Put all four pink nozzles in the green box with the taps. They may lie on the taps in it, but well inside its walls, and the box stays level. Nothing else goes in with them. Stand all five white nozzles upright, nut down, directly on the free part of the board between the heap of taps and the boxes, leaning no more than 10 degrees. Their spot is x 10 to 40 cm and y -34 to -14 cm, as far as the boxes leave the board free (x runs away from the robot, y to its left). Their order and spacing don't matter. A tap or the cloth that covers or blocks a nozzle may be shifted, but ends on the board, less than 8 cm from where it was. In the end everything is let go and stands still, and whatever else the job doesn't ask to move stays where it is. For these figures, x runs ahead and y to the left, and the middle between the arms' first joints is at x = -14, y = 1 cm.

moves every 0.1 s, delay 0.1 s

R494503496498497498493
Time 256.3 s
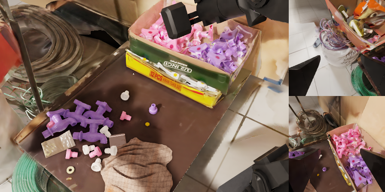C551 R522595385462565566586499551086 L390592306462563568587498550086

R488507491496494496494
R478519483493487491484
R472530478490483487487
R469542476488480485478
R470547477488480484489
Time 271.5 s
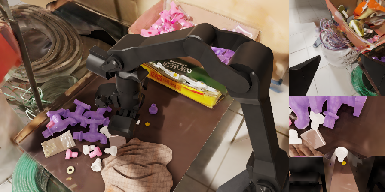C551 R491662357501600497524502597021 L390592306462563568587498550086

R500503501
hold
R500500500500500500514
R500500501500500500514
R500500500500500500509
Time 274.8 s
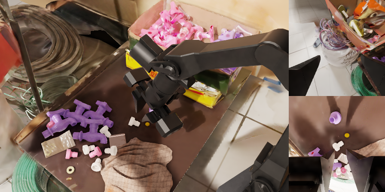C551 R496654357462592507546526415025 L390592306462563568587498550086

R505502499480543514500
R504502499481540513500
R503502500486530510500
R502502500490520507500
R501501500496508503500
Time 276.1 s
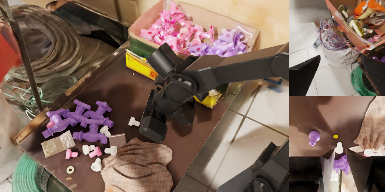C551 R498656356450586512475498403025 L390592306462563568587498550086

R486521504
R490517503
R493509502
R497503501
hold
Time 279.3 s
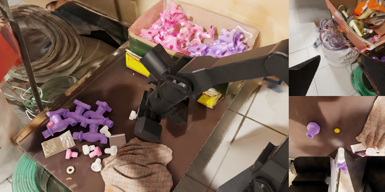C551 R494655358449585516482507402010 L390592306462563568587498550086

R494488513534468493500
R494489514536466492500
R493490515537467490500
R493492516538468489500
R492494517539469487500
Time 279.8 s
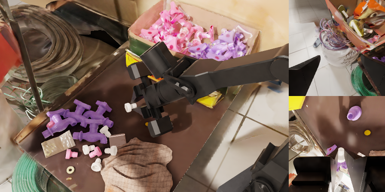C551 R491650364444576532538558428010 L390592306462563568587498550086

R492496518539470485500
R491498519539472483500
R492500519540474482500
R492503518540475480500
R492504517540476479500
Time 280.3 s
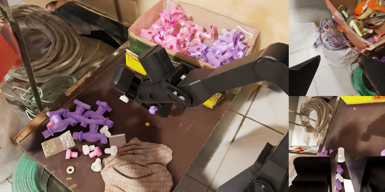C551 R486649373440563549574567505010 L390592306462563568587498550086

R493507517540478478500
R493509516540480477500
R494513514535484478500
R494516511530487481500
R495518508518493488500
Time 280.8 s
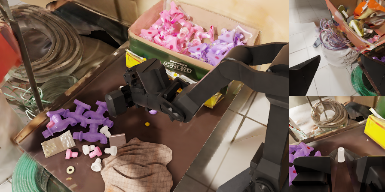C551 R482654381438548563576515564010 L390592306462563568587498550086

R497519505510496493500
R498512503503499498500
R500507502
R500503501
hold
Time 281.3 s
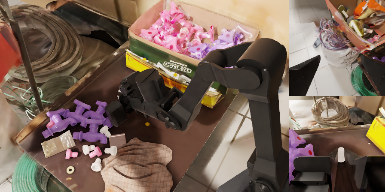C551 R481660383438544565573500569010 L390592306462563568587498550086

R500502499500500500516
R500502499500500500516
R501502499499500499510
hold
hold
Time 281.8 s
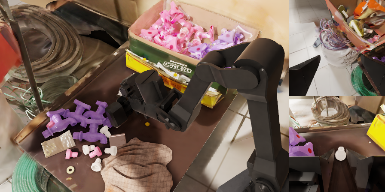C551 R481661382439545565573500569026 L390592306462563568587498550086

hold
hold
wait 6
R501496499
R502491497
R500477491498497496500
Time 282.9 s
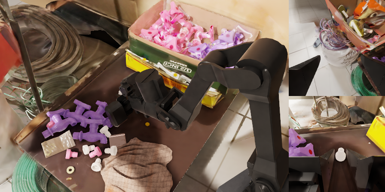C551 R481659382438545565572500569026 L390592306462563568587498550086

R498466485496495491500
R490459476492490484500
R483455469490485479500
R476459460488481476500
R473468453488479475500
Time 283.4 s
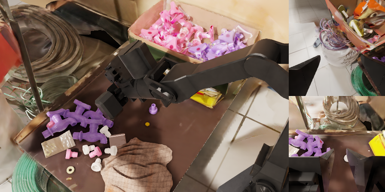C551 R475639369444569546556492582026 L390592306462563568587498550086

R469485447489477475500
R468498446489476475500
R468516448489477475500
R471528452490478476500
R476539460491481477500
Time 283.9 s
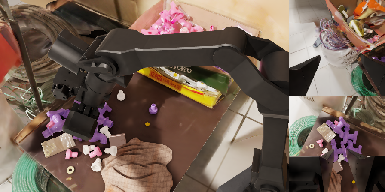C551 R462638346465593514520492598026 L390592306462563568587498550086

R481544466491483478500
R488534478493489484500
R493524487496493489500
R497510495498497495500
R499503499
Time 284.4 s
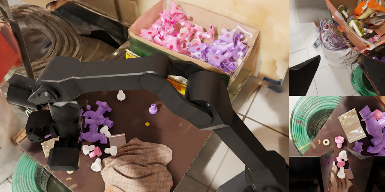C551 R455654333491600498497502600026 L390592306462563568587498550086

hold
hold
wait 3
R499507500
R499514501
R498521500
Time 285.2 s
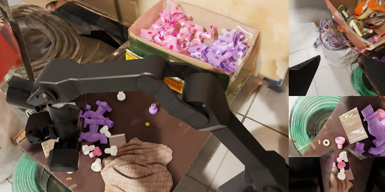C551 R455656333492600498497502600026 L390592306462563568587498550086

R498525500
R498519501
R499511501
R500504500
hold
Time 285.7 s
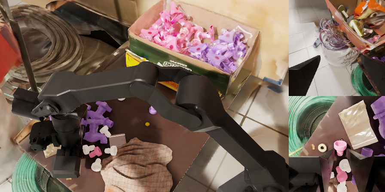C551 R454664333492600498497502600026 L390592306462563568587498550086

R501501499500500500495
R500501500500500500495
R500501500500500500490
R500500499500500500490
R500500500500500500492
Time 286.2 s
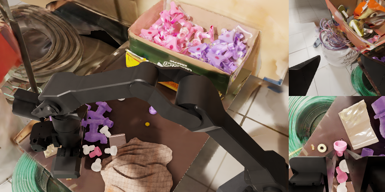C551 R455665333492600498497502600014 L390592306462563568587498550086

R500500500500500500494
R500500500500500500495
R500500500500500500495
R500500500500500500495
R500500500500500500495
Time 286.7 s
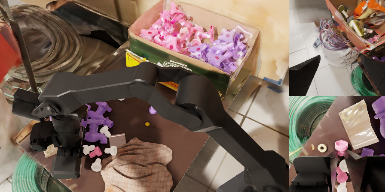C551 R455665333492600498497502600010 L390592306462563568587498550086

R500500500500500500505
hold
hold
hold
R501492500
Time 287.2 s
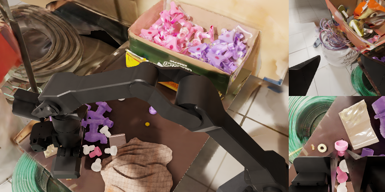C551 R455665333492600498497502600010 L390592306462563568587498550086

R501484500
R500479500
R501479500
R500487500
R500495500
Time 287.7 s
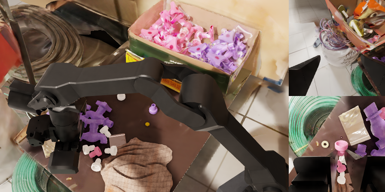C551 R455658333492600498497502600010 L390592306462563568587498550086

hold
hold
hold
hold
R505494506500501501500
R511489511500503501500
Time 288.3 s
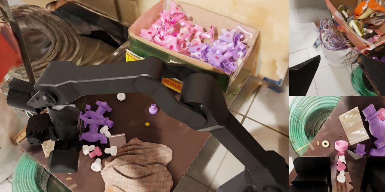C551 R455657334492600498497502600010 L390592306462563568587498550086

R524478524501508501500
R533470533502511502500
R539465540502513502500
R542464542502514502500
R543465542502515503500
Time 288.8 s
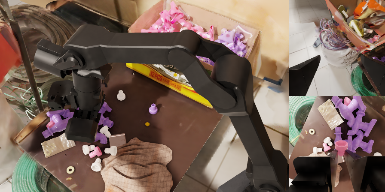C551 R468643348489599501512500599010 L390592306462563568587498550086

R544466543502516503500
R544468544502516503500
R545468544503517503500
R545470545503518503500
R546472545503518502500
